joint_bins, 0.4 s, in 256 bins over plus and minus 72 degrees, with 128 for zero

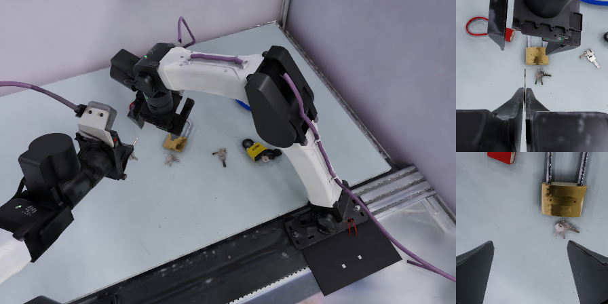R joints 41 123 107 -59 12 80, 364 4 94, 34 2 -94, -62 -75 -24, 82. L joints -40 63 36 5 -1 0, 277 76 178, 72 -59 -36, -63 -77 0, 1. Camera -111 -10 700, 48 -18 -86, -37 -93 -1

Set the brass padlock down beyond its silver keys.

127 141 148 112 129 126 244 128 128 128 128 128 128 0
